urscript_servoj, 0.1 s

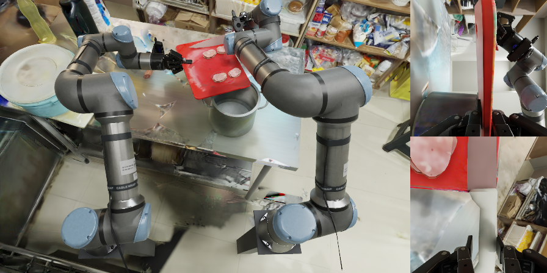R joints -77 -130 -70 -36 95 -98, 874 -241 194, 52 21 -83, 76 32 56, 36. L joints -84 -146 -53 -168 11 97, 698 4 182, -8 -100 3, 0 3 100, 10. Camera -116 -42 1022, 46 -2 -89, -2 -100 1
servoj([-1.3425, -2.2670, -1.2292, -0.6271, 1.6515, -1.7147]) # right
rq_move(149) # right
servoj([-1.4682, -2.5516, -0.9323, -2.9286, 0.1898, 1.6891]) # left
rq_move(227) # left

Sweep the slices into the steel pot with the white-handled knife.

servoj([-1.3408, -2.2698, -1.2304, -0.6265, 1.6507, -1.7160]) # right
rq_move(255) # right
rq_move(255) # left
